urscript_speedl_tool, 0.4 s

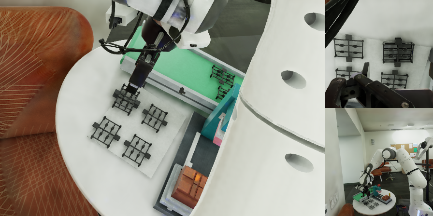R 206 609 641, -1 100 -2, 28 2 96, 88. Camera 702, 30 69 66, 92 -40 0

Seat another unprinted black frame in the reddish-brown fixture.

speedl(in_tool([-0.002, -0.001, 0.068, 0.00, 0.00, 0.00]), a=5)
rq_move(0)
